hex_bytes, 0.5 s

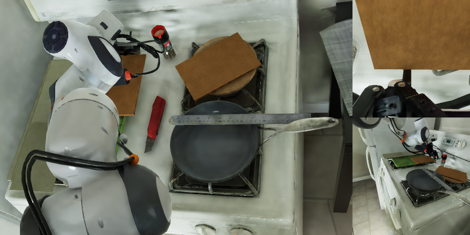R -398 839 730, 7 85 52, -99 0 14, 64. Camera 901, -24 84 49, 96 28 0

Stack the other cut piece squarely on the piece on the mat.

93E80A75D7FE8CF82145B
